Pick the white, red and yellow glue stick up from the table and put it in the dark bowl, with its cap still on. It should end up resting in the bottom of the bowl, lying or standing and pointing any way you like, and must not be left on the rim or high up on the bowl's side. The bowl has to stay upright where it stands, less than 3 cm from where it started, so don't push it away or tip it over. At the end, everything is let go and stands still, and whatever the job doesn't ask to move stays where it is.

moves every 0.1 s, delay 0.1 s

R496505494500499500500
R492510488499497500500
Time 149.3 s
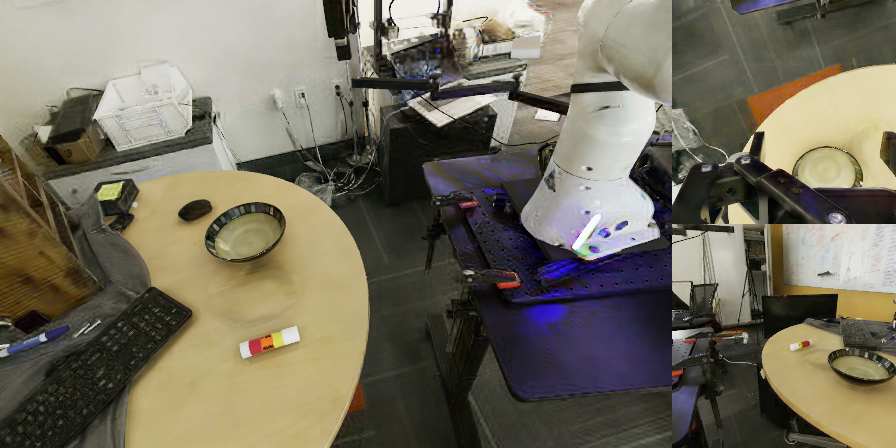C544 R500553404507599511486512402088e612466374

R483520476499496501500
R477529465498495501500
R470540454498494501500
R466547447497495500500
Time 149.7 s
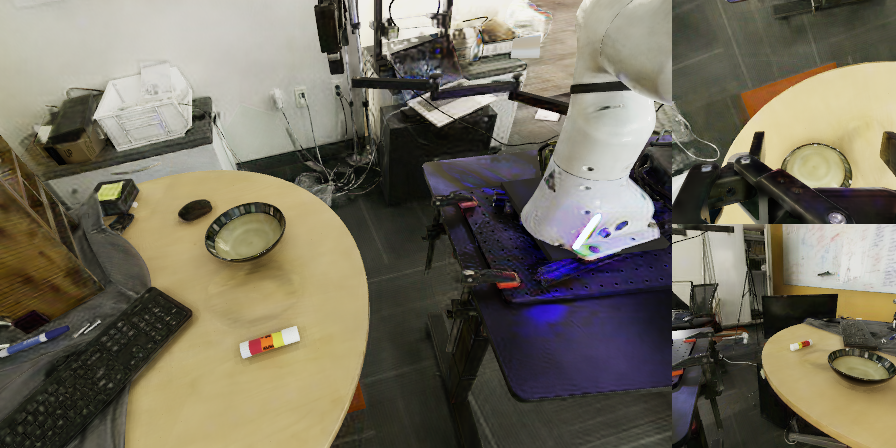C544 R495558398505599511491511401088e608466375

R464551444497495500500
R463553444498495500500
R463553446498496500500
R463553446498496500500
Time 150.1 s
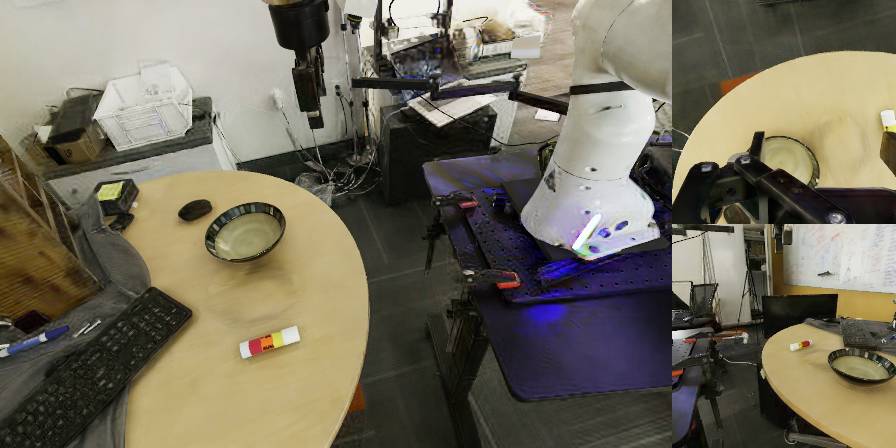C544 R485573382504600509498509400088e595465374

R462552447497496500500
R460552447497496500500
R460554448497496500500
R460555449497496500500
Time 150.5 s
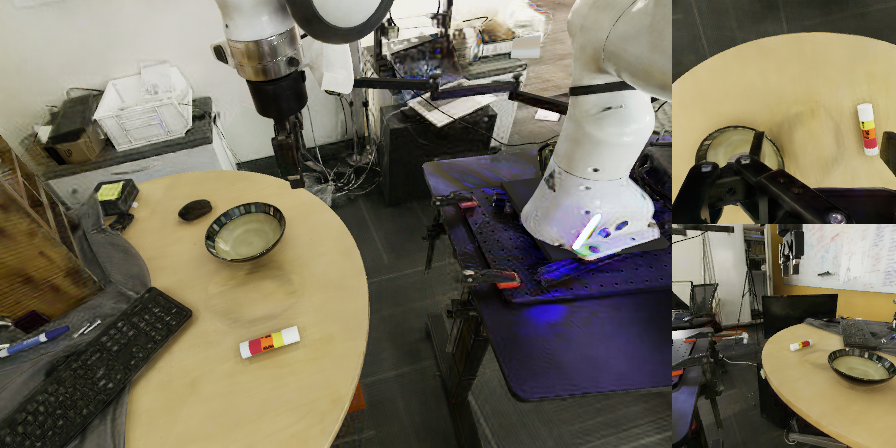C544 R475588366503600507505507400088e579467372

R461558449497496500500
R461559450497496500500
R462562451498496500500
R463564453498496500500
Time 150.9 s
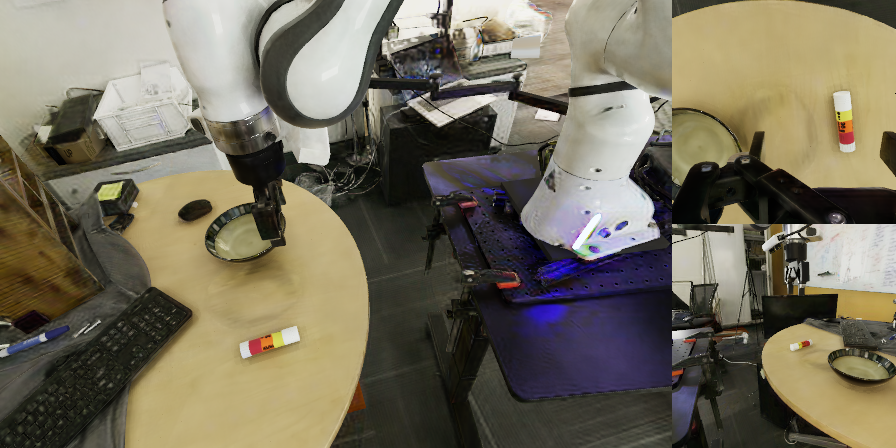C544 R465605351501600505511505401088e561473368

R465567456498496500500
R466570460498496500500
R470568468499495500500
R474565474499495501500
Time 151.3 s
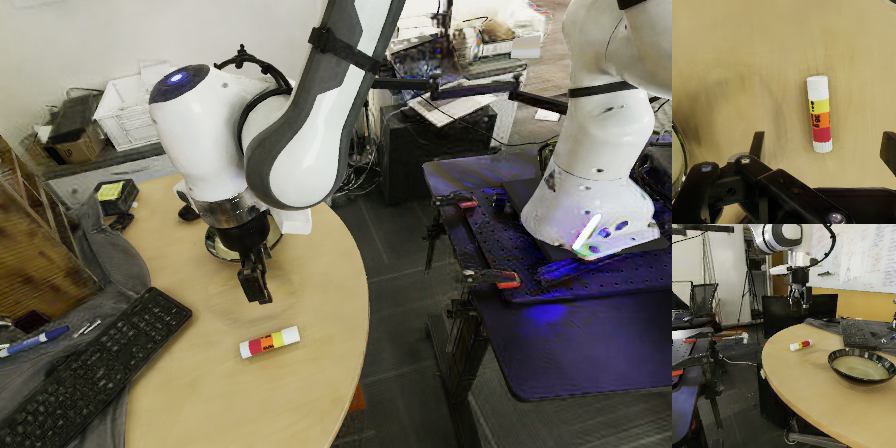C544 R457624338501600502516502401088e544484363

R480556482499495501500
R485547488499494501500
R489533493499495501500
R492521496499495501500
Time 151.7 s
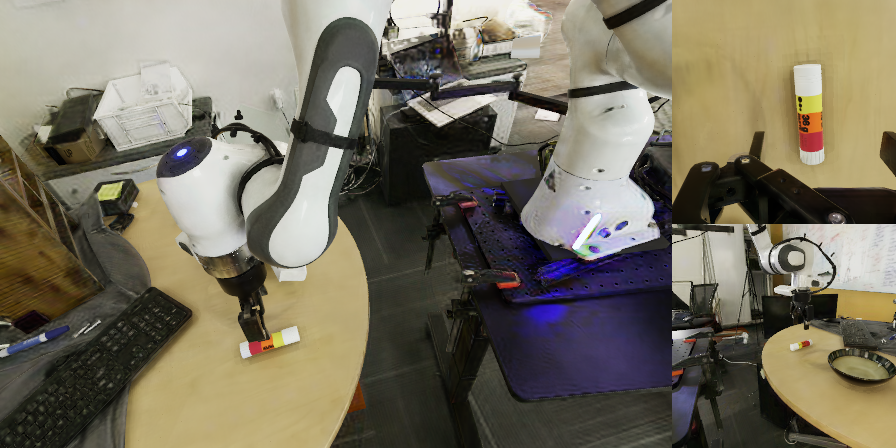C544 R453641333501600501520501402088e533495360

R494510498499496501500
R496503499500497501500
R497500500
hold
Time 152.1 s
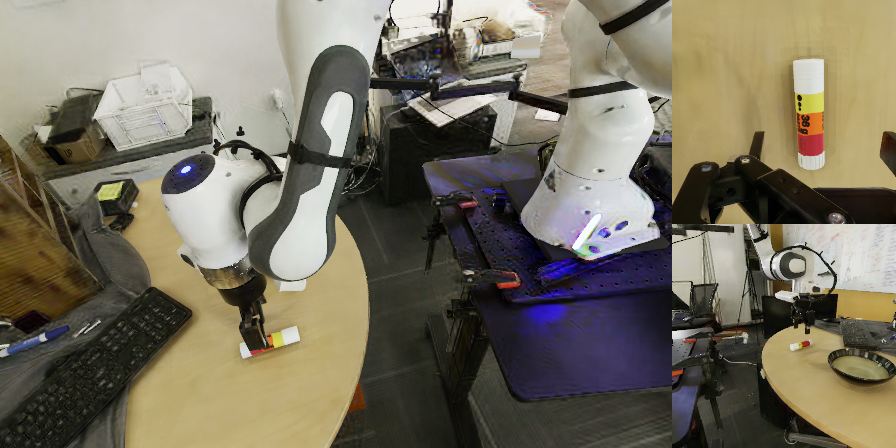C544 R451645332500600500522500402088e531499359

hold
hold
hold
hold
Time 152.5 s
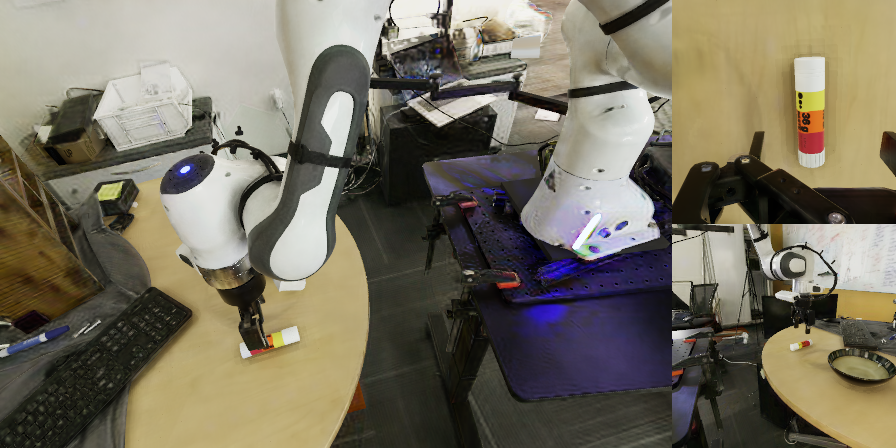C544 R451645332500600501523501403088e531499359

hold
hold
hold
hold
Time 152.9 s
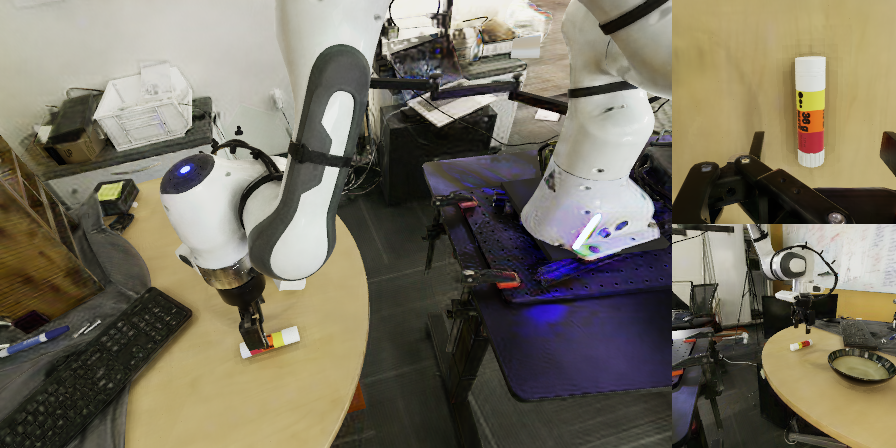C544 R451645332500600501524501403088e530499359

R500508500500499500500
R500515501
R500527501500498500500
R499536501
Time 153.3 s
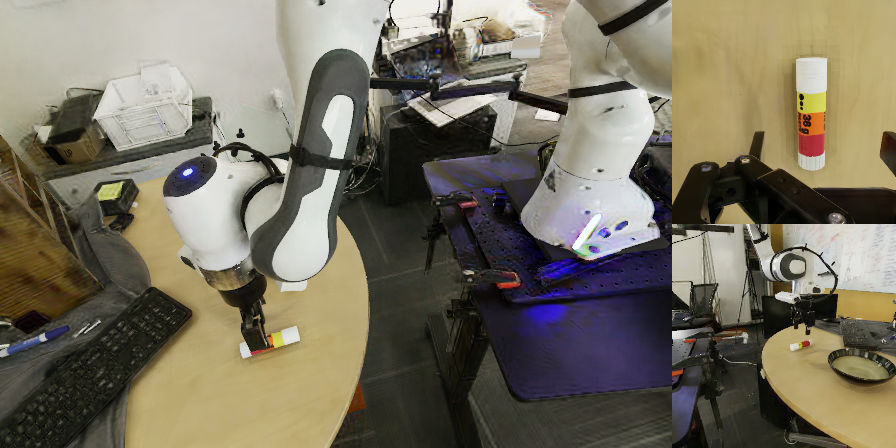C544 R451647332500600500525500403088e529500359

R498537501500498500500
R496535501
R495527501500498500500
R495521502
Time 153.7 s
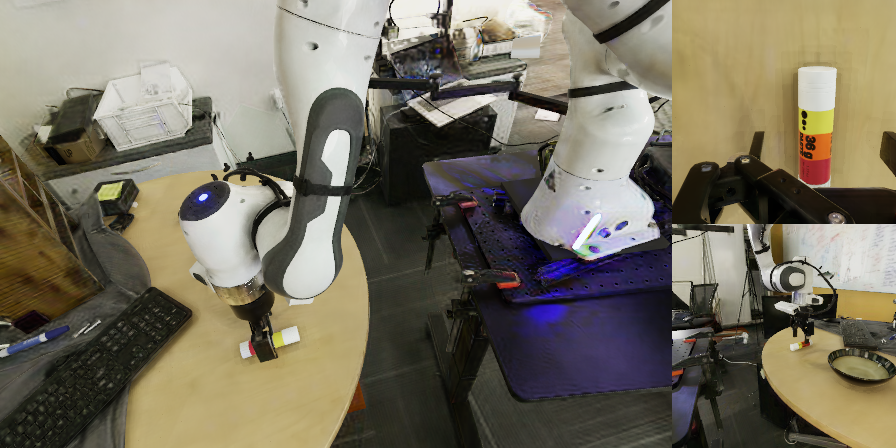C544 R452658332500600500527500404088e526506359

R495513502501498500500
R496508502
R496504502501499500460
R497501502501499500460
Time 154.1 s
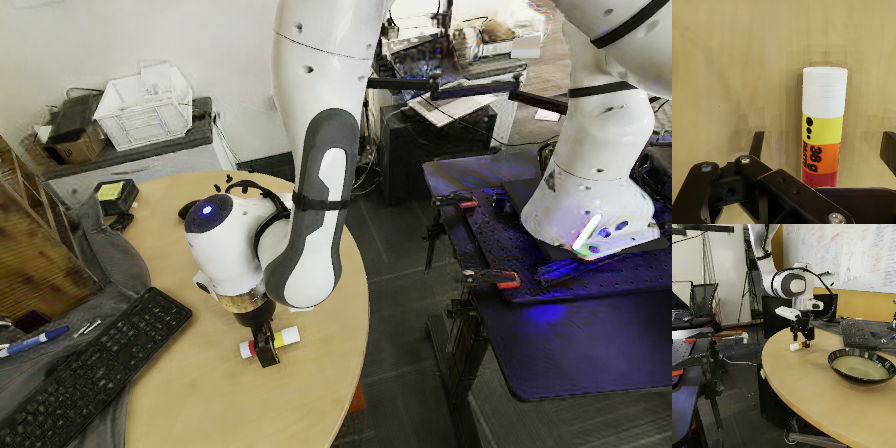C544 R451662332501600499528499404087e524510359

R498500502501499500460
R499500502501500500460
R500500502501500500460
R500500502501500500460
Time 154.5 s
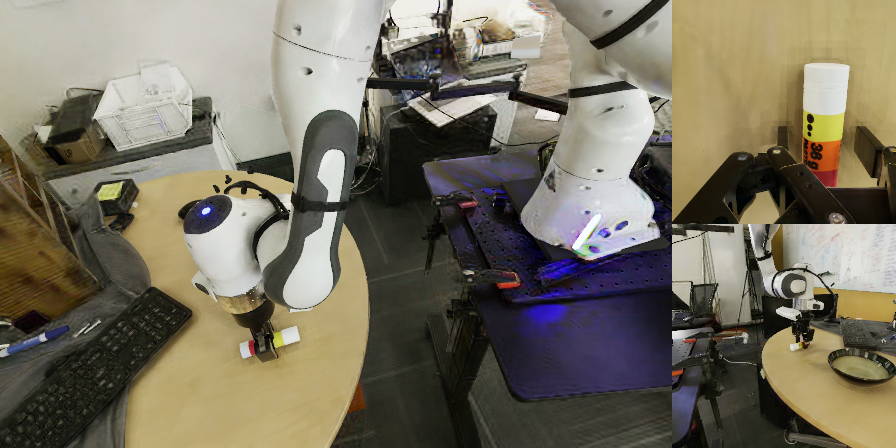C544 R451662332500600499529499404051e523510359

R500500502501500500460
R500500502501500500464
R500500502501500500471
R500500501501500500471
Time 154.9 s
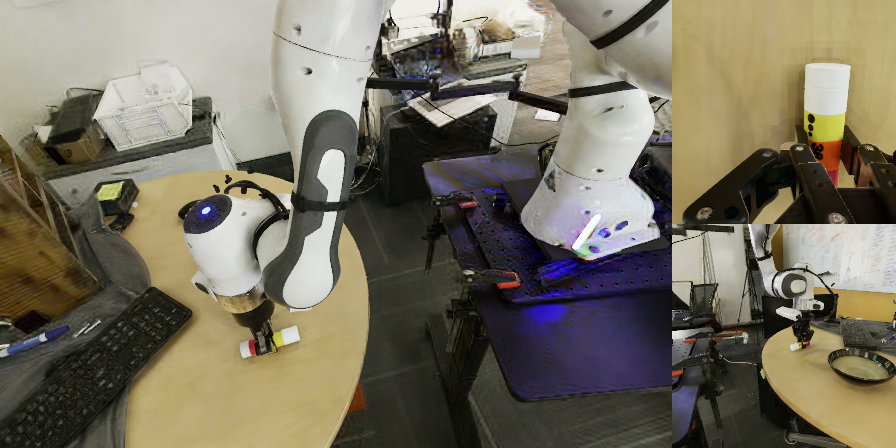C544 R451662332500600500529500404029e523510359

R501500501501500500471
hold
hold
hold
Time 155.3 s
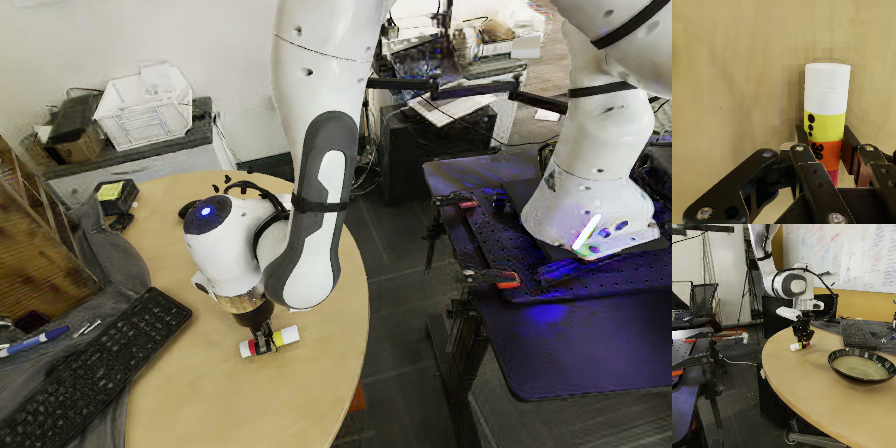C544 R450662332500600500529500404029e523510358

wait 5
R501494501
R501488501
R500474505
R498460509
R495446523
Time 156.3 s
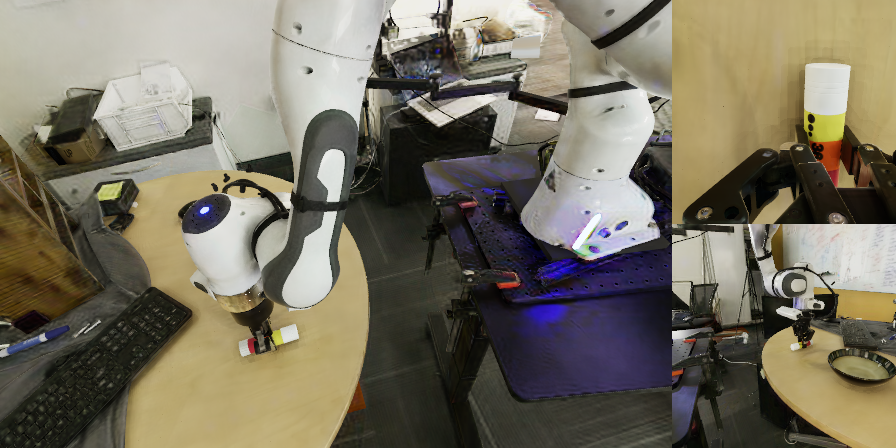C544 R450661333500600501529501404029e524509359

R493437535
R491439551
R490444562
R488456567497499499490
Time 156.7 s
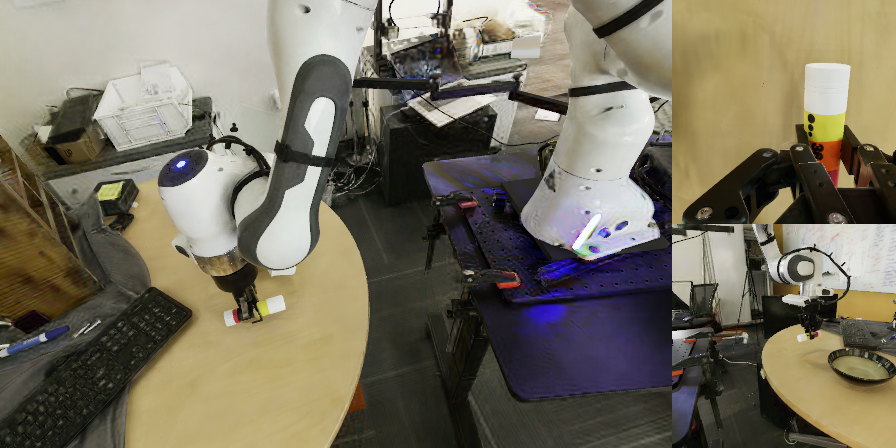C544 R444646344499600503528503404029e528501364

R487466568497498499490
R485476567496498499490
R482482565496498499490
R478489564496499499490
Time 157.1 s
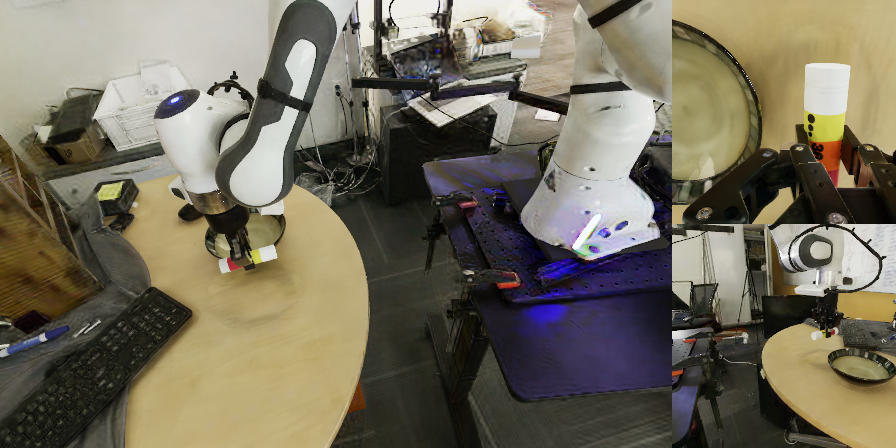C544 R440637368500600504528504404029e530497374

R474495564496499500490
R473504558496498500490
R473512553496498500490
R476518540496498500490
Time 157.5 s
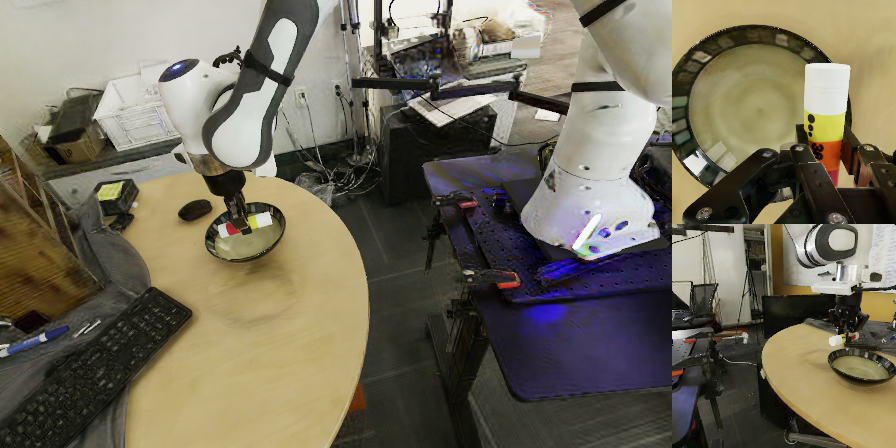C544 R435635390501600504528503404029e530499383

R478522529496499501490
R482520515496499501490
R486516506496499501490
R488509499496498501490
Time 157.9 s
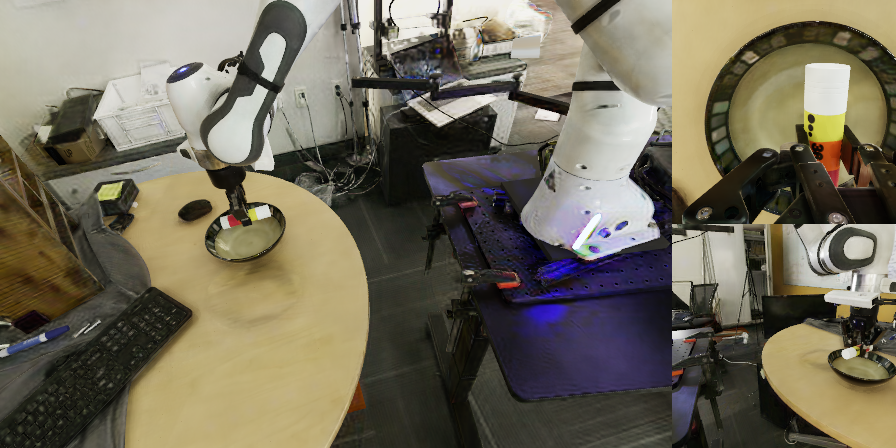C544 R431641401501600503528503404029e526506388

R490503497497498501490
R491499497497499501490
R492497496497499501490
R493497496497499501490
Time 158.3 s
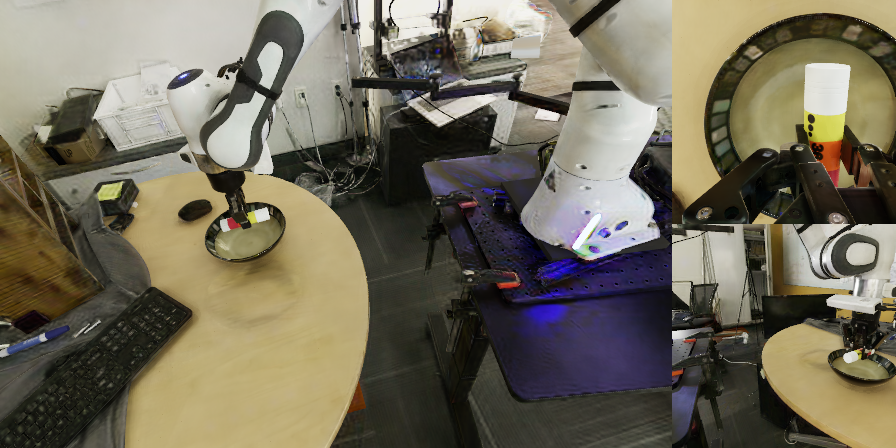C544 R430643402501600503528502404029e525508388

R494498496497499501490
R496499496497499501490
R497500497
R499500498
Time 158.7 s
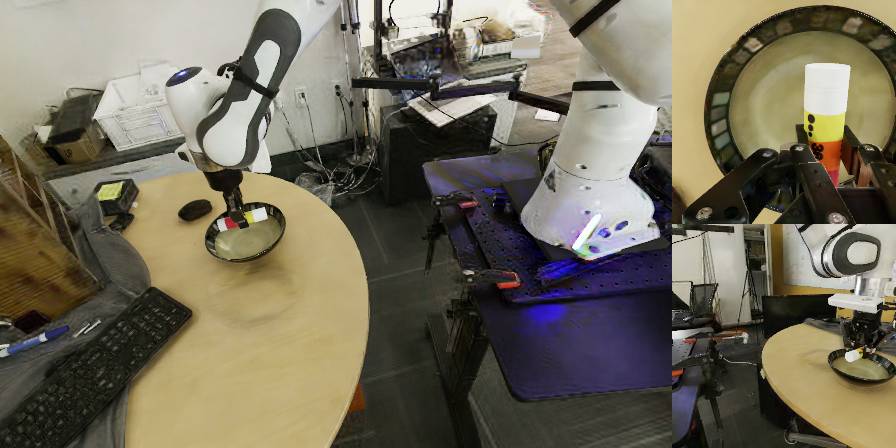C544 R429643401500600501529501404029e525509388

hold
hold
hold
hold
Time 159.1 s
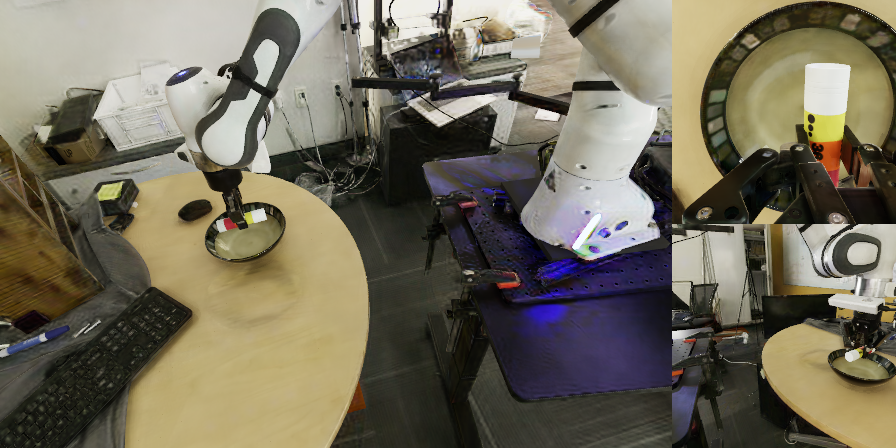C544 R428643401500600500529500404029e525509389

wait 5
R500507500
R499514501
R498525502
R495534502
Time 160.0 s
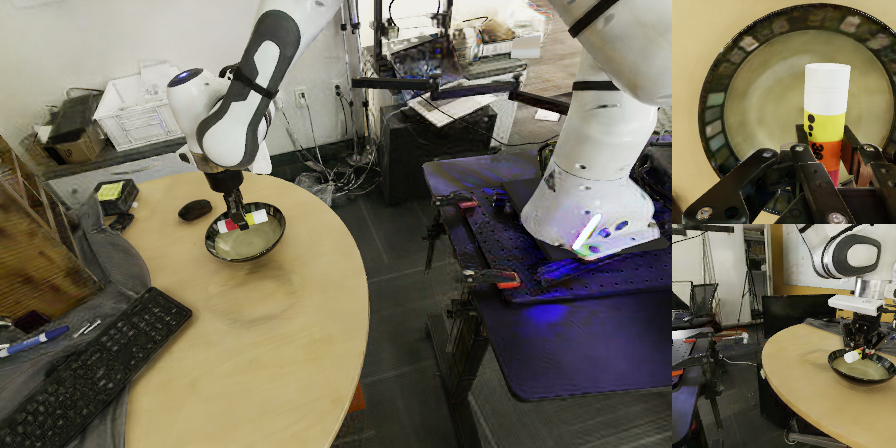C544 R429644400501600500529499404029e524510389

R493534503
R492532504
R492524505
R492518505
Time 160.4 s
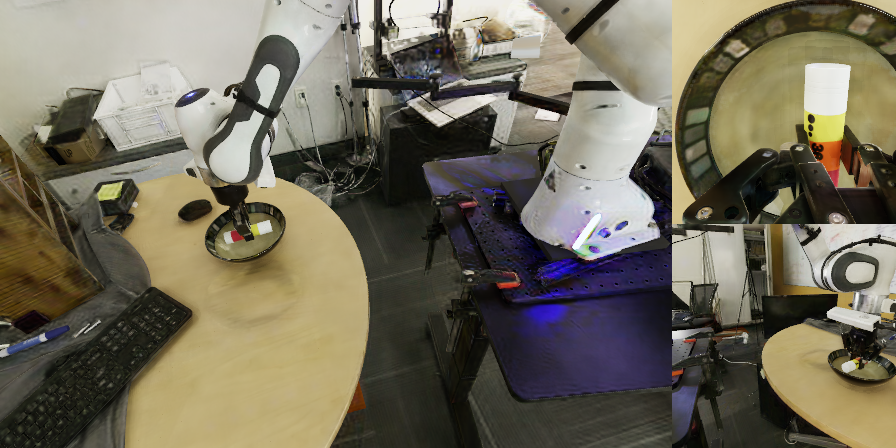C544 R429653400502600499529498404029e522516390

R492512505
R493508505
R494506505
R495505505
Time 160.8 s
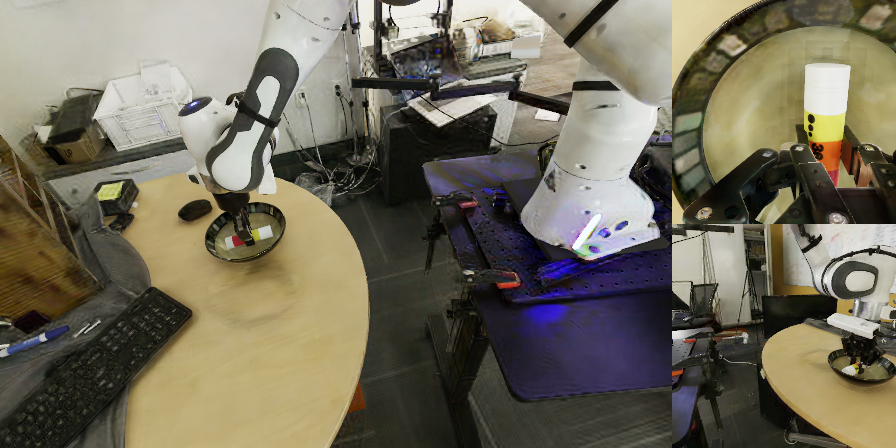C544 R429657400502600498528498404029e521519390

R495504505
R495503505
R495502505
R496502505
R496502505
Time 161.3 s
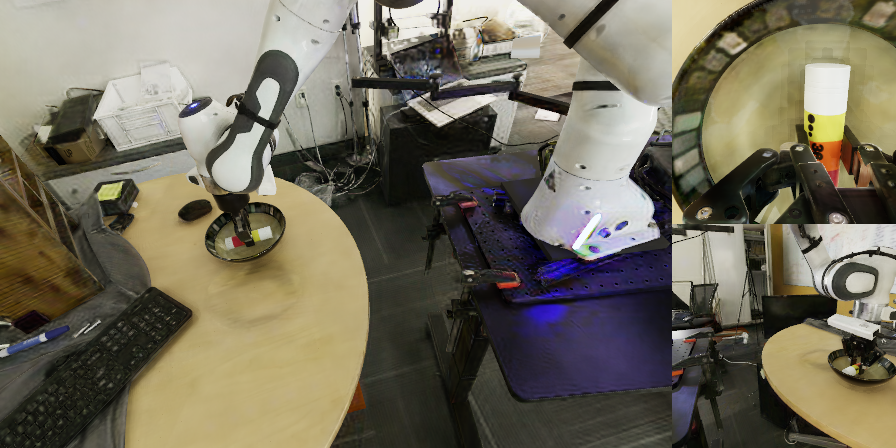C544 R428658400501600498528498404029e520520390

R497502504
R498502503
R499501502
hold
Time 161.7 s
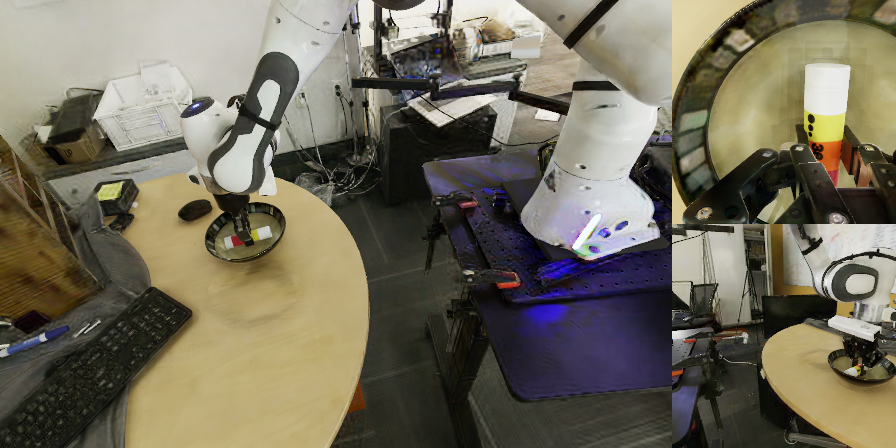C544 R428658401500600499529499404029e520520390

hold
hold
hold
hold
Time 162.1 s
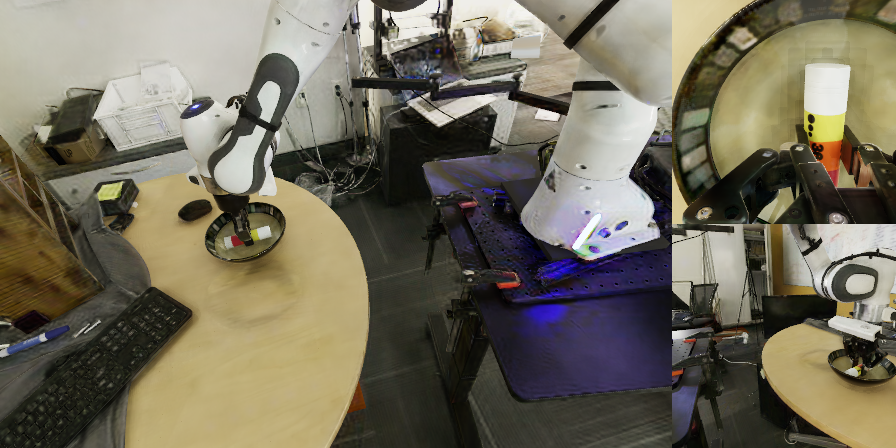C544 R427658401500600500529500404029e520520390

R500500499500501499524
R500500499500501499524
R500500499500501499524
R501500500500501499516
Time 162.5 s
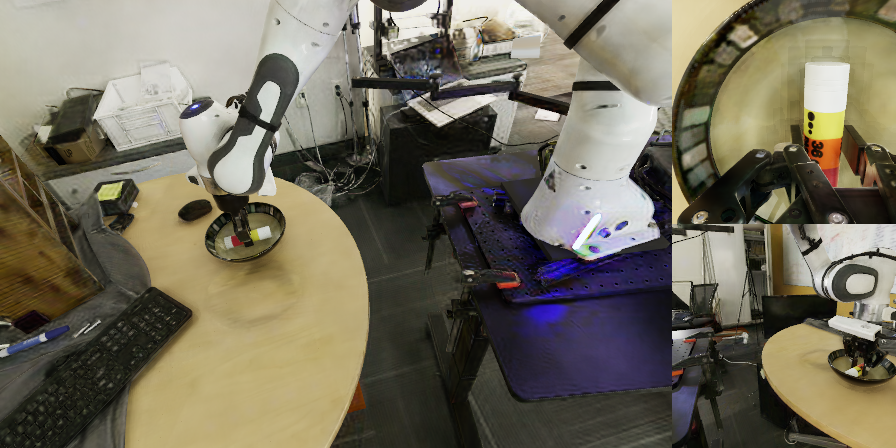C544 R427658401500600500530500404041e520520390

R502501500500501499507
R503501500
R502501500
hold
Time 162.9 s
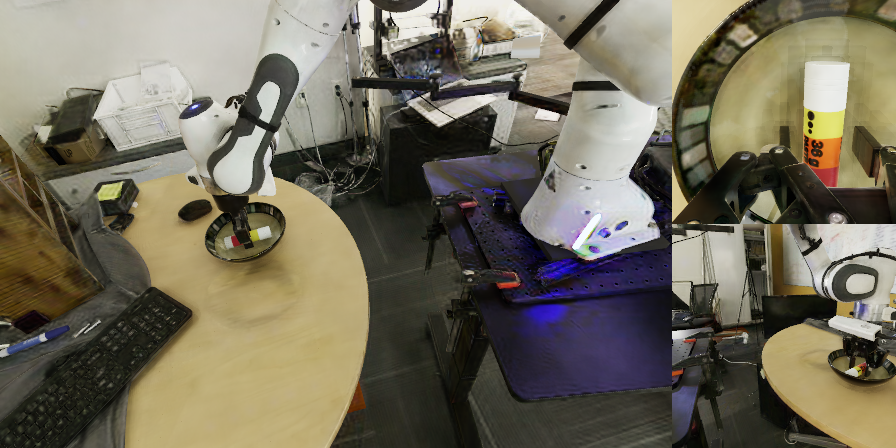C544 R427658401500600500529500404053e520520390

hold
hold
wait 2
R500492500500500500506
R500484500500500500506
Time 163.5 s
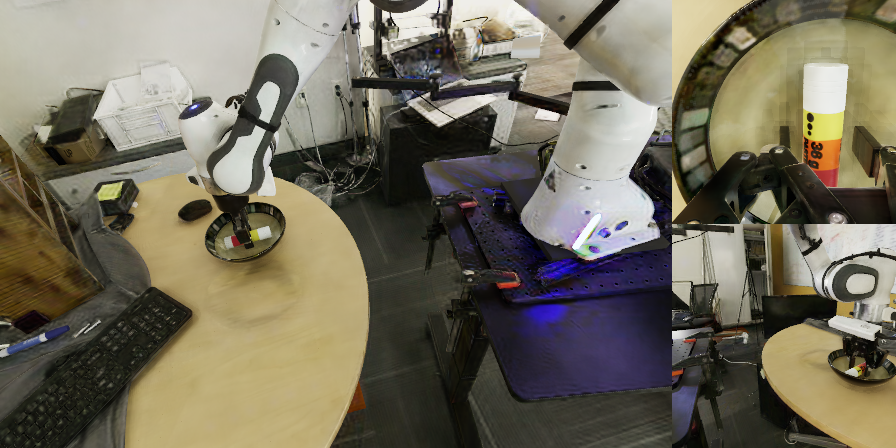C544 R427658401500600500529500404054e520520390

R501468500500500500527
R502452499500500500523
R504435498500500500526
R507424497500500500517
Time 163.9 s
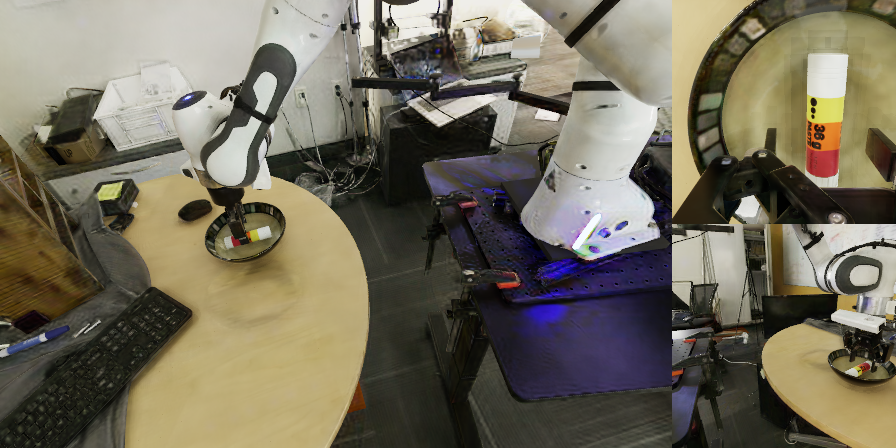C544 R425652402500600501529501404076e521517389

R512427495499500499508
R515435494
R516454493
R515469493
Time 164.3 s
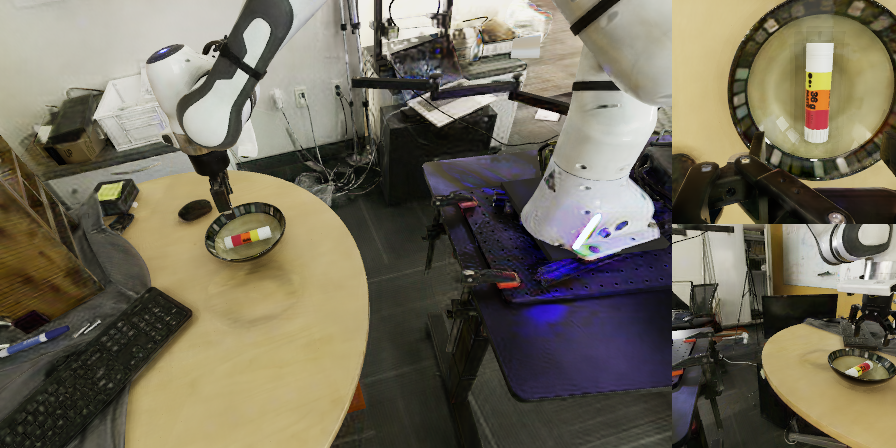C544 R424631403500600502529502404088e526506388

R514484493
R512493493
R511497493
R510497493
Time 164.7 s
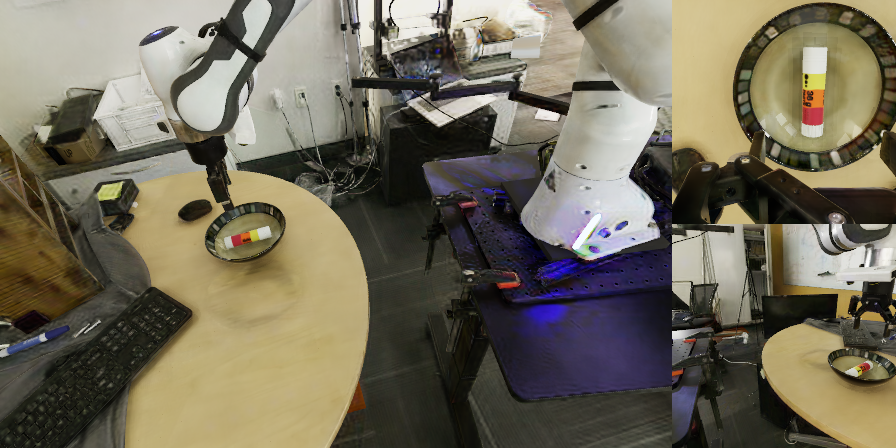C544 R425627403501600503529502404088e528502388

R509496493
R508495494
R506495494
R504495496
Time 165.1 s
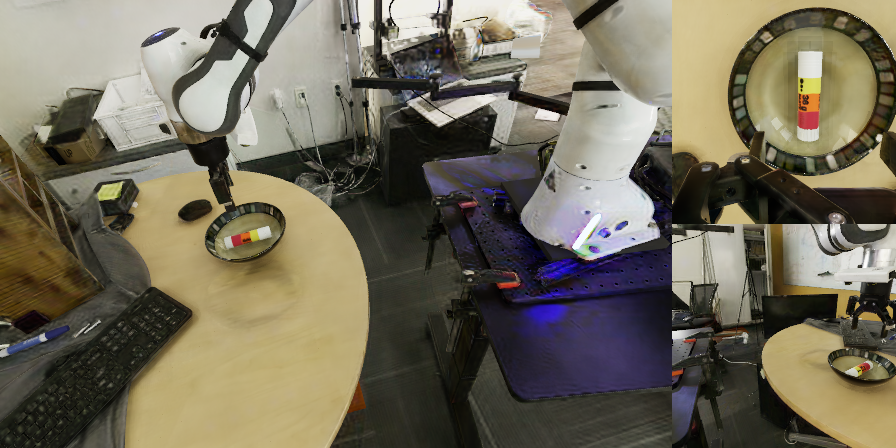C544 R427627402501600502529501404088e529502388

R502497498
hold
hold
R498502501
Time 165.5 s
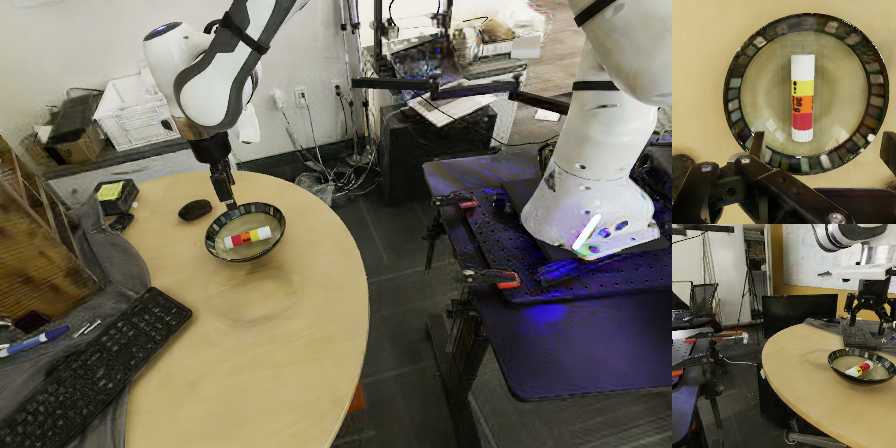C544 R428625401501600500528500404088e530500388

R498502501
R498501501
R498501501
R498501500
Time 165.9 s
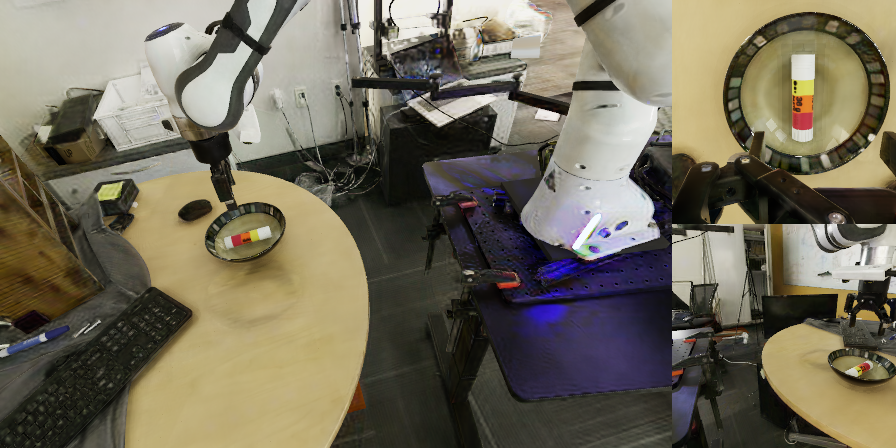C544 R428625401501600500528500404088e530500388

R498501500
R498501500
R498501500
R498501500
R498501501
R498501501
R498501501
R498501501
R498501501
R498501500
R499501500
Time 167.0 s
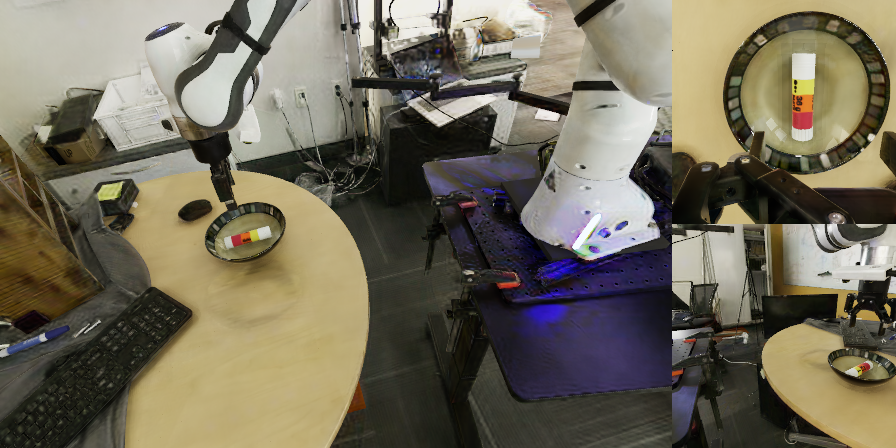C544 R428625401500600500529500404088e530500388

R499501500
hold
hold
hold
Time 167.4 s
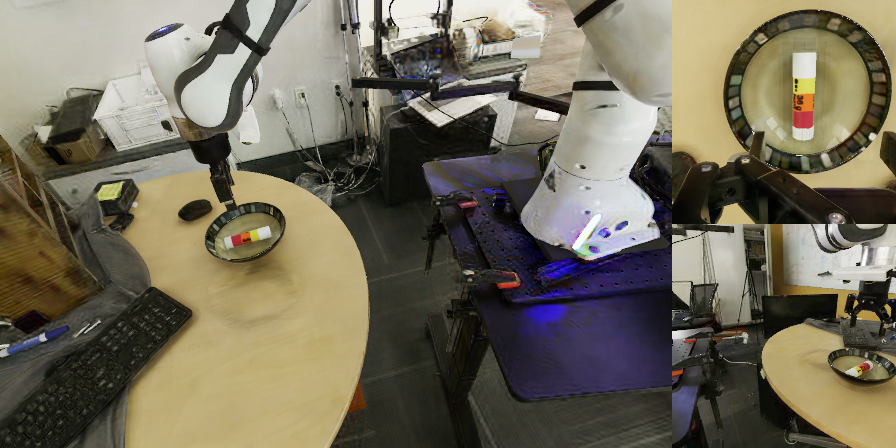C544 R427626401500600500529500404088e530500388

hold
hold
hold
hold
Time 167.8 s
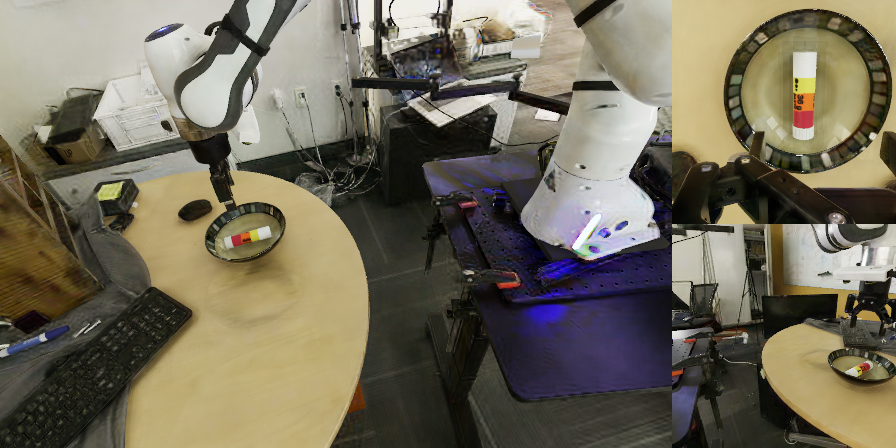C544 R427626401500600500529500404088e530500388

done
